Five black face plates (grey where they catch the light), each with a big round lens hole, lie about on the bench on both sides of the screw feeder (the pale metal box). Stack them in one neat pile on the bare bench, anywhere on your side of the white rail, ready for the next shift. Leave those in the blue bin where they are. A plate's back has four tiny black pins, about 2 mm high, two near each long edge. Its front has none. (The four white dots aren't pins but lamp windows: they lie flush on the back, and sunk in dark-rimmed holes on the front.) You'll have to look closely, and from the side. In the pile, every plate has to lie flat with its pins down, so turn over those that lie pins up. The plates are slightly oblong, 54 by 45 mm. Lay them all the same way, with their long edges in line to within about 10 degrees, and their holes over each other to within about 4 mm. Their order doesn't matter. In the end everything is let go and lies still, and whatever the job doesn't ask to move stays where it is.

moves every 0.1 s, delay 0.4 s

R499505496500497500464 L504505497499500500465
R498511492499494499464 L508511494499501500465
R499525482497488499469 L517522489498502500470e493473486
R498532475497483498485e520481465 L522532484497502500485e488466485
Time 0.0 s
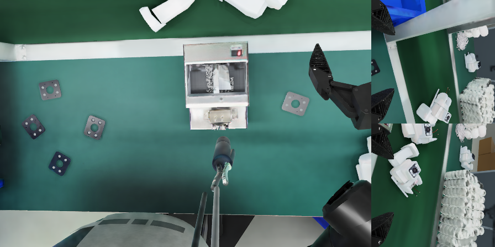C600 R547654269478558579597501526093e534645150 L380654239521558579597500475093e390614107

R501544466495480497500e529474460 L531543476494504500500
R500550460494476496500 L535549473494504500500
R499554458494474496500 L539550473494503499500e484480497
R498553459495474496500 L540551472494503499500e477485502
R497553459494474497500e535480496 L540550471494505500500
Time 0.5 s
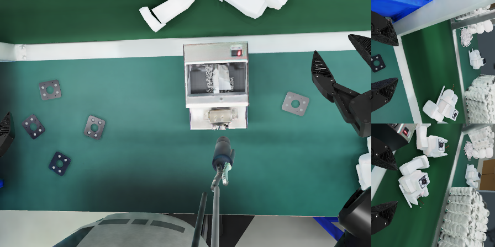C600 R544662263463559572588499547057e538640142 L386663235521560577596502473058e387606104

R496552460494474497500e535483505 L539550472494504500500
R497545464495477497500 L534543477495503500500
R497539469496481497500 L530536481496503499500e491510508
R498527480497487498500 L521525487497503500500e489507507
R499519487498491499500 L516518490498502500500
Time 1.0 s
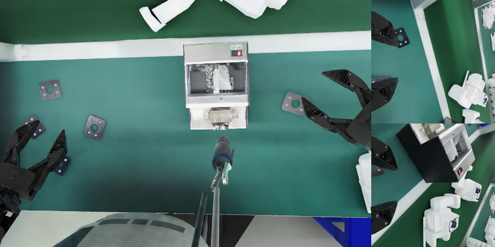C600 R542687243439567544556497583057e553630134 L402687222523567571595502467058e382600103

R500509494499495499500 L508508496
R501503498 L503503498
hold
hold
hold
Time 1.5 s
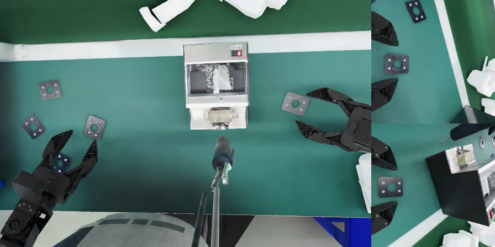C600 R541701232433571523533500594057e561628139 L413701215525571566593500464058e380603105

hold
R501507501499500497500 L502506505
R502515502498500493500 L504513509
R501518503498500492500 L506518510
R500518503498500493500 L506520509
R499516502498500496500 L504517506
R499513501 L502514502e495509508
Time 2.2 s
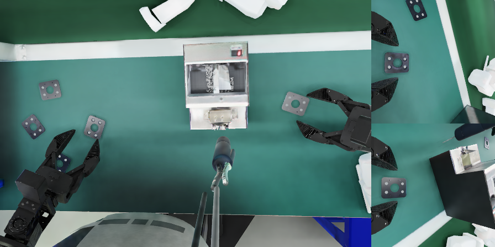C600 R542704231436574522532500595057e562628140 L414703216525571566593500464058e380605106

R501508501 L501508500e493504505
R500503500 L502504499
hold
hold
hold
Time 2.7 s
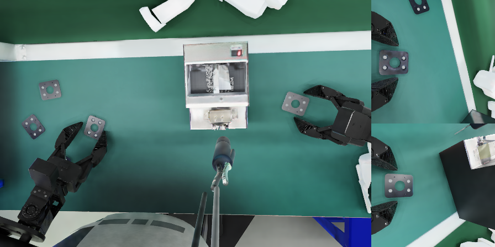C600 R542712232442579519532500595057e562629141 L415711219525571566593500464058e381613110

hold
R500500500500500500476 L500500500500500500476
R500500499500500500476 L500500500500500500476
R500501499500500500481 L500500499500500500481
R501502499500500500490 L500501498499500500490
R501502499500500500490 L500494498499500500490
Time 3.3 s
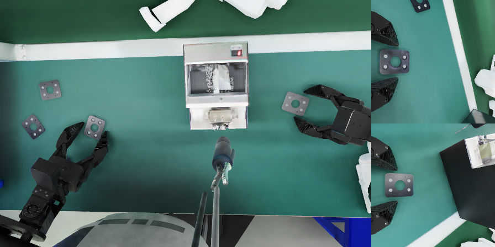C600 R542712233442579520532500595055e562629142 L416711219525571566593500464056e380613110

R501502498499500500490 L500487499499500500490
R501502498 L503481500501504500490
R501502499 L506479499501507500490
R501502499 L512488495500515500490
R501502499 L518496494501521500490
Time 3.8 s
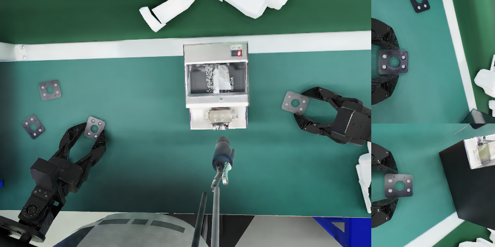C600 R541711233442579520532500595044e562629142 L416710219525571566593500464044e379612110

R501502498 L522500493501526501490
R501502498 L527501491501530501490
R501502499 L529501491501532501490
R501502499 L529502490501532500490
R501502498 L529501491501531500490
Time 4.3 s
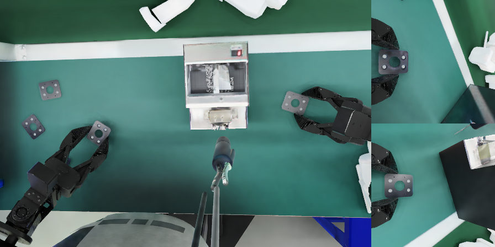C600 R541711233442579519531500595044e562629142 L422705216541571557582499442044e369609114

R501502498 L529502491501531500490
R501502499 L530501491501532500490
R501502499 L529501491501532500490
R501502498 L530501492502532499490
R501502498 L530502491502532499490
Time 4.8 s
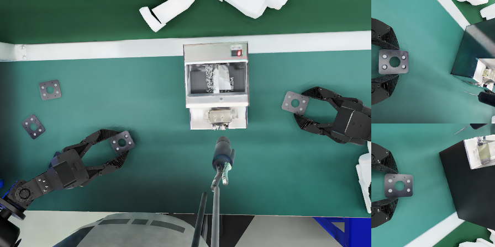C600 R541711233442579519531500595044e562629142 L437706209565571526538499408044e353614133

R501502499 L528503491501530500490
R501502499 L527503491501528499490
R501502498 L523502493501522499490
R501502498 L518503494501517499490
R501502499 L512504497501510499506
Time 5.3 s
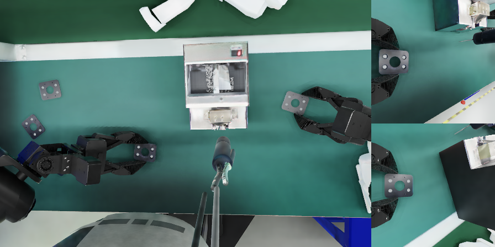C600 R541711233442579519531500595044e562629142 L451708202569571486481499402044e352625154

R501502499 L506507500501505500500
R501502498 L502504500
R501502498 L502500501
R501502499 L502499501
R501502499 L502499501
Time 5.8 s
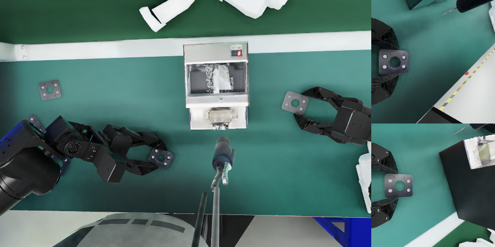C600 R541711233442579519531500595044e562629142 L459710199562571466452500412044e359634165

R501502498
R501502498
R501502499
R501502499
R501502498
R501502498
R501502499
R501502499
R501502498
R501495498 L500500500500500500514
R501488499 L500500500500500500505
R496479494498503503490 L497496502500499500511
R491475490496505505490 L494492504500498500506
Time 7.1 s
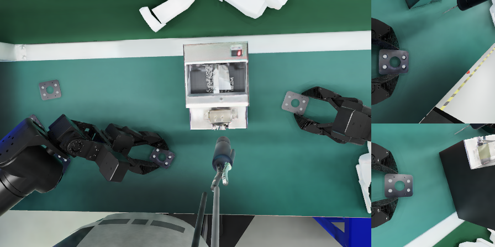C600 R541711233442579519531500595044e562629142 L460711199562571466451500413044e360634166

R481481478490510510490 L490495505500491500505
R474486471487514514490 L489499506500485500500
R469489464484517517490 L485501505499478501500
R467488462483518518490 L483500507499473500500
R466487461483518518490 L480500506498470500500
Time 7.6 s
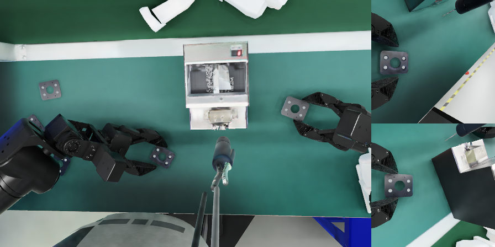C600 R539704229439577518537508592044e560628137 L459709200563571468454501411055e358633164

R466487462483518518490 L478501507498469501500
R464487466483518519490e480486475 L482498504499468501500
R462487469482518519490e483484477 L487495501499468500500
R460488472482517518490 L495490493498468499500
R457486477483518518490 L499487489498468500500
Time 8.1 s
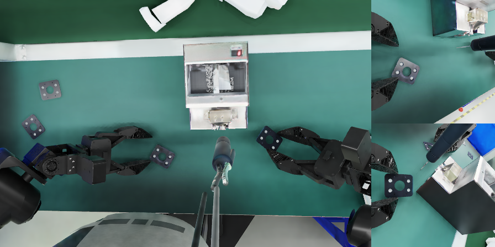C600 R523699210424562518555547569044e548626124 L452708206571570499497501400056e353624149

R454485483483518519490 L505484485497468497500
R453486487482518519490e473490487 L506484485497468495500e542475443
R451486492483518518490e478487487 L505486485493470492500e543476452
R450486491482518518490 L504487485489472488500
R449486493482518519490 L502489490487476483500
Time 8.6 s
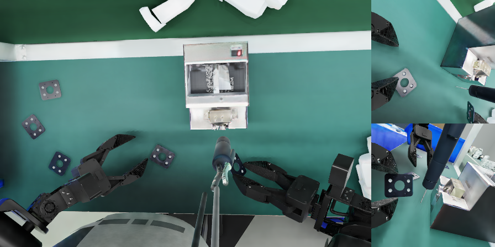C600 R504693196414543528550582529044e535620114 L448704206560570538553501415056e361615126

R450488493482518519490 L501492492486480479500
R456494497484515516490 L498495494486483478500
R461498500486513515490 L497497494485485477500
R473499504491510511490e501497498 L497497495486486477500
R481499502493507507490e502498499 L496498495486486477500
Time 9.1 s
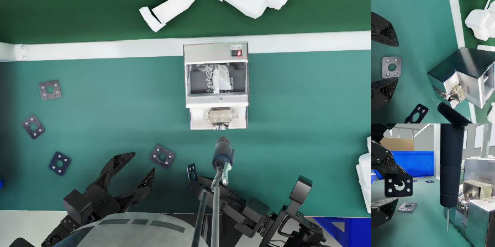C600 R481687193415528544527596491044e525614108 L452696201552566554582478448056e378605107

R492499501497503503490 L497498494485486476500e498501501
R497498500 L497498494485486476500e492502503
Re518499501 L499498493486488477500
Re523499501 L500498493486487476500
L499497495486486476500
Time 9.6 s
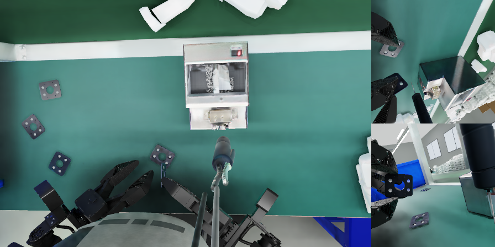C600 R464686193420521556501594466044e524610105 L453692199566551555568429485056e387602102

L499498495486487476500e494505504
R502500502e521499503 L499498495488489479500e489505506
R501500501e528499504 L501500493489491482500
R499501497 L502499494492493486500
R500500500 L502500496494495491500
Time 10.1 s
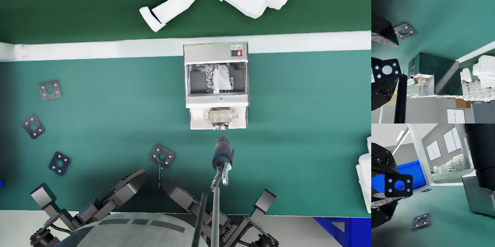C600 R463686193420521556501594466044e529609105 L453688197571534562528406519056e387604103

Re518499504 L501501498497498496500e491501503
Re518499504 L501501498e490501504
R499501498 L501501497
L501501498
hold
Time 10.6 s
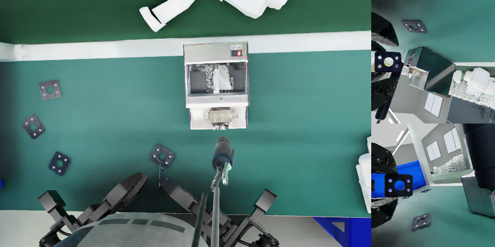C600 R464686193420521557500594466044e534609106 L453687196569525568500406534056e385605104

hold
hold
hold
hold
hold
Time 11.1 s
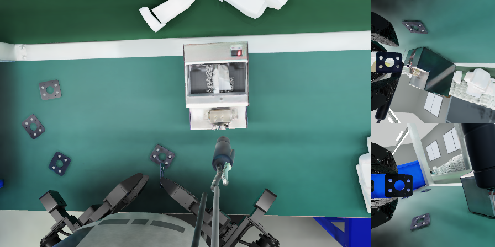C600 R464686193420521557500594466044e538609107 L454687195569524568500406534056e383605105

hold
L507500503
L514501506
L520500508
L522500508e503511505
L519500506e498509505
L517499501
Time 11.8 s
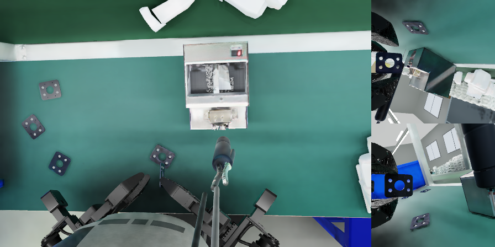C600 R464686193420521557500594466044e538609107 L455688196569525567500406534056e384606105

L509500499
L503500500
hold
hold
hold
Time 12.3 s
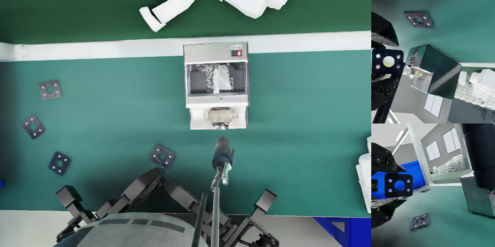C600 R464686193420521557500594466044e538609107 L464688198570525568500406534056e385610106

L500500500500500500477
L500500500500500500477
Re514500504 L500500500500500500482
Re517499505 L500500500500500500490e491502504
R500500499500499500514 L500500500500500500490e489502505
R500500499500500500513 L500500500500500499490
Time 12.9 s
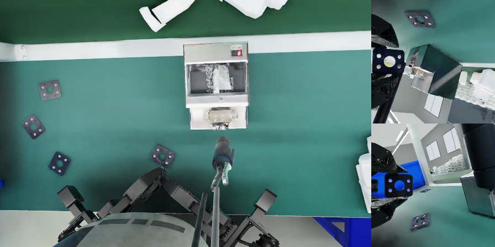C600 R464686193420521557500594466044e539609107 L464688198570525568500406534048e386610106

R508499497500500500511 L493499497
R515498495e521492504 L486498494500500500490
R530497488e528484503 L485501494504504503490
R540495482 L489502496508508504490
R545494477 L492505500513513507490
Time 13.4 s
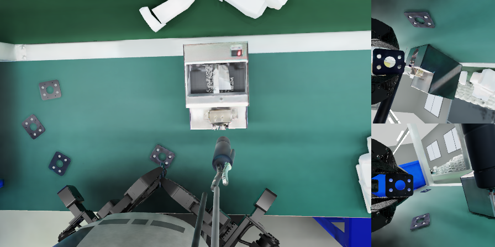C600 R464686193420521557500594466054e543608108 L464688198569524568499406534044e383610107

R544493475 L493507502516517509490
R532495479 L493508505520520511490
R522498485 L493510505522522512490
R510498493 L493509506522522511490
R504500498 L494508506522522511490
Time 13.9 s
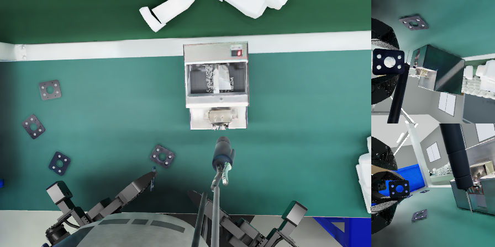C600 R481683186420520557500594467056e553600109 L459689196577521561510403520044e376611111

L494508505523522511490
L494508505523522511490
L494508504522522511490
L495507504522522511490
L495507503522523510490
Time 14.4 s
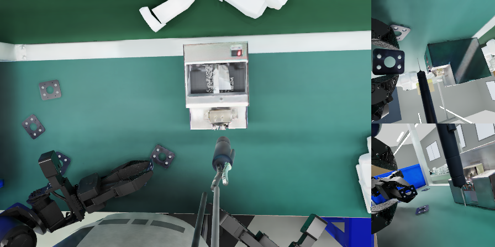C600 R489682181420521557501594466056e557594109 L456694198591521535530408475044e364618125

L496505503522523510490
L495506504523523510490e489502525
L496505502522523510490e490502523
L496506503522522510490
L496505502522523510490
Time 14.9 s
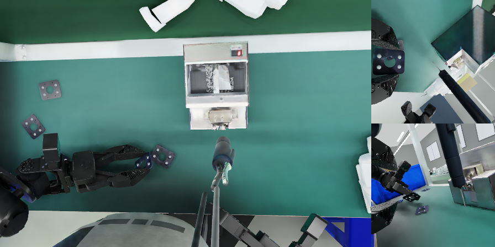C600 R489682181420521557500594466056e557594109 L452699200594533508529434431044e356622139

L496506500522524510490
L496505500521524510490
L496504498518521509490
L497503498516519507490
L499502496511514505490
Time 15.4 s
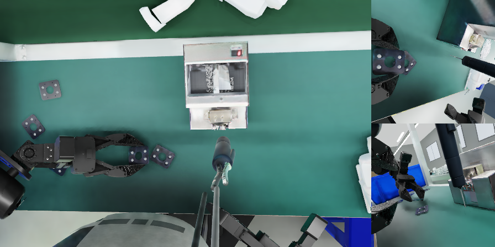C600 R489682181420521557500594466056e558594109 L449705202583554489506472404044e351623150

L500501495508510503490
L500500493503506501490
L500499493500503500490
L500499494
L500499494
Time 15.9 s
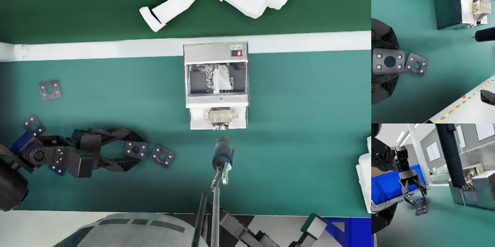C600 R489682181420521557500594466056e558594109 L447708204570570484480499402044e349623158

L500499494
L500499494
L500499496
L500499497
hold
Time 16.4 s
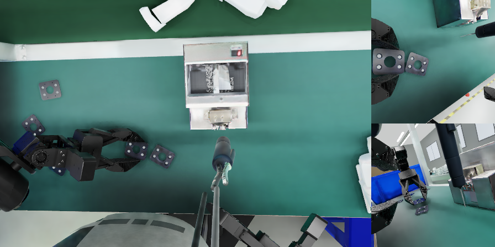C600 R489682181420521557500594466056e558594109 L447708204568571484477500403044e349622158

hold
hold
hold
hold
L507500498500503500490
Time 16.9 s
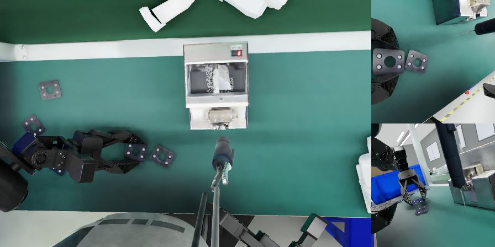C600 R489682181420521557500594466056e558594109 L447708202568571483476500403044e349623159

L514500496500507500490
L525500494500511499490
L531501493500514500490
L532501493501513499490
L529501495501511499490
L516504497500507500490
L508505501
L500505502500501500506
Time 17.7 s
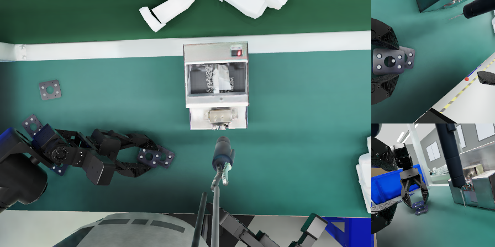C600 R489682181420521557500594466056e558594109 L456708198564571471459499409044e354629163

L500503501
L501502501
L501501501
hold
hold
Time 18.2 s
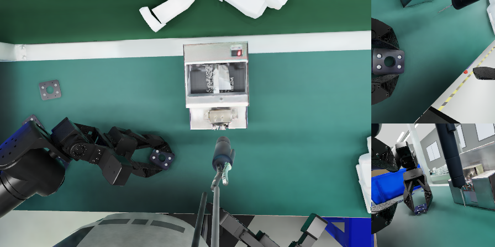C600 R489682181420521557500594466056e558594109 L462710197562570465451500413044e360634167

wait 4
L500500500501500501514
hold
L495495502500499500511
L490493505
L475494515501495504500
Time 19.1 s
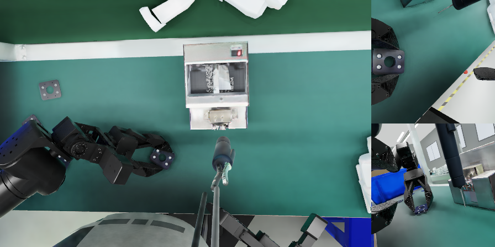C600 R489682181420521557500594466056e558594109 L462710198562570466451500413045e360634167

L465497520501491507500
L452498527502488509500
L447496530502487509500
L442496533502487510500
L442496533502487511500
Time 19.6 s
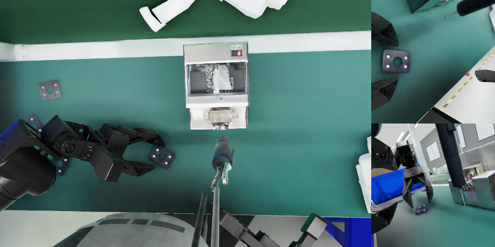C600 R489682181420521557500594466056e558594109 L456708201561572469456499410057e356631166

L443496533503486511500
L444495533503486511500e485477495
L443495532502487511500e488480496
L443494532502487510500
L442495533503486510500
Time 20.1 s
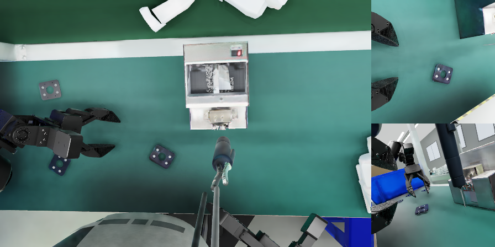C600 R489682181420521557500594466056e558594109 L429706216554582484478496402057e345618165

L442496533502486511500
L449496528502488510500
L456496525502490508500
L468497517501493506500
L478498512501495504500
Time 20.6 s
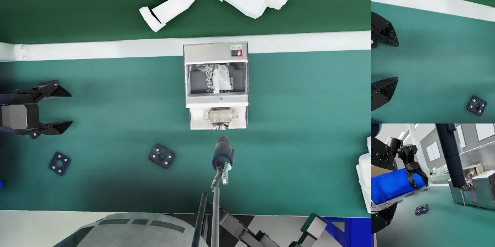C600 R489682181420521557500594466056e558594109 L401704232541591499503497400057e339609164

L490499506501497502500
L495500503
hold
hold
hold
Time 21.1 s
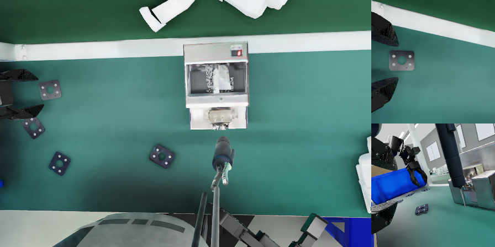C600 R489682181420521557500594466056e558594109 L385703241531595505517500401057e337606165

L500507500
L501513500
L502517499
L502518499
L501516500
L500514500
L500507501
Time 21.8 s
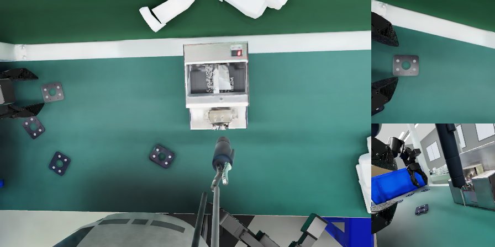C600 R489682181420521557500594466056e558594109 L384706241530595506518500402057e338607165

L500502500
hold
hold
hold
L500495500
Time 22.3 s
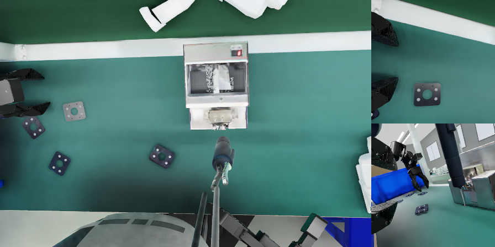C600 R489682181420521557500594466056e558594109 L385712241530595506518500402057e340611166

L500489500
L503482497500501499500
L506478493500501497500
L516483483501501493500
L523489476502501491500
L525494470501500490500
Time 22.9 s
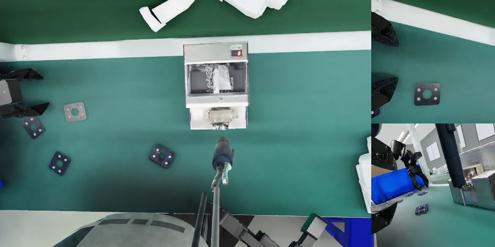C600 R489682181420521557500594466056e558594109 L385709241531595506518500402057e339609165

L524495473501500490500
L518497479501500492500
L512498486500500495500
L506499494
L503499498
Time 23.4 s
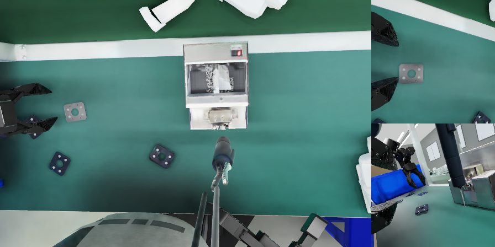C600 R489682181420521557500594466056e558594109 L395703232544590508517501401057e337604157

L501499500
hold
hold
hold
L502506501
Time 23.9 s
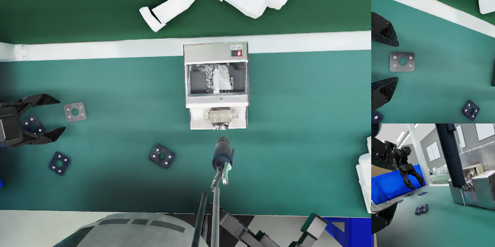C600 R489682181420521557500594466056e558594109 L399702227549587508516500401057e338604152

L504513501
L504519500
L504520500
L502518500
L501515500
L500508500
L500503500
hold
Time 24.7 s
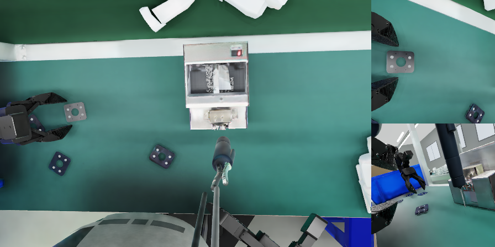C600 R489682181420521557500594466056e558594109 L401709227549587508516500401057e340608154

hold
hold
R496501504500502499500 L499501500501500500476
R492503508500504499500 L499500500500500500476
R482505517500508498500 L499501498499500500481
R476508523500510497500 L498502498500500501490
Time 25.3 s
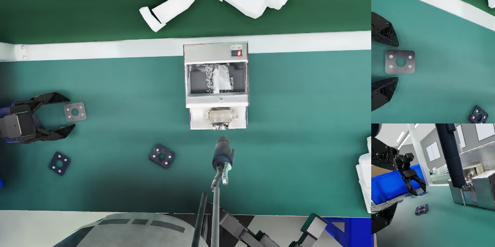C600 R489682181420521557500594466056e557594109 L401712227549587508517500401057e341610154

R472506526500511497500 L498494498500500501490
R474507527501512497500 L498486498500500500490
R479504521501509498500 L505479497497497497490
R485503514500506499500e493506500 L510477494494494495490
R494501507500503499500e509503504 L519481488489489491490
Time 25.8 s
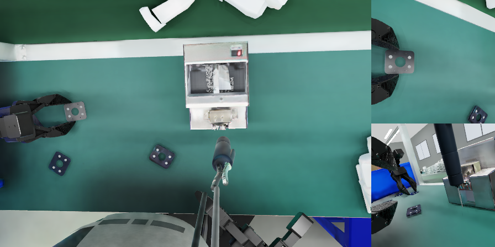C600 R483685187427524564501594465056e549596106 L401711228550586508516500401044e341610154

R495499500 L525486484486485487490
R498500499 L531488481483482485490
L533487479482480484490
Re512501504 L534486480482480483490
Re514501505 L533486479481480483490
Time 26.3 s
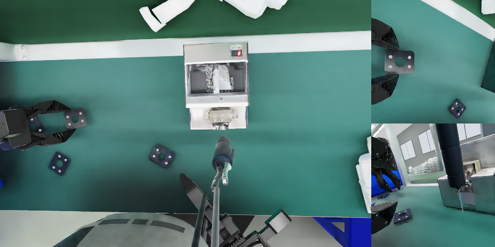C600 R474687196437527573500594466056e541600104 L406703223557582504528485405044e341608150

R498500498 L532487479481480483490
L532487480481479483490
L531488479481479484490
L530488479481479484490
Re511501504 L531487479480479483490
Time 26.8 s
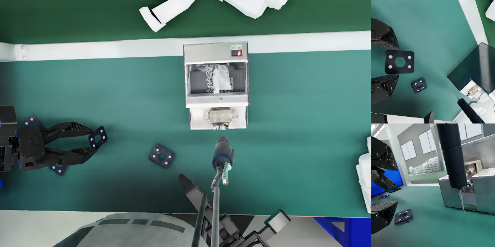C600 R474687195437527573500594466056e544601105 L423697211578563502547445431044e352617139

Re511501504 L530488479480479483490
L530489479480479484490
L530490478480479484490
L531491482480479484490
L531493485479479484490
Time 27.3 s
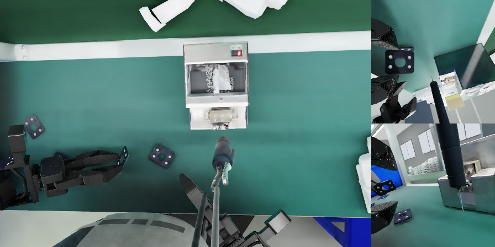C600 R474687196437527573500594466056e545601105 L440690200591539515542413474044e371622124

L529496495482481485490e532492486
L527501503484483487490e522495492
L520504502488489492490
L514501502492492494490
L505500502497496497490e500498499
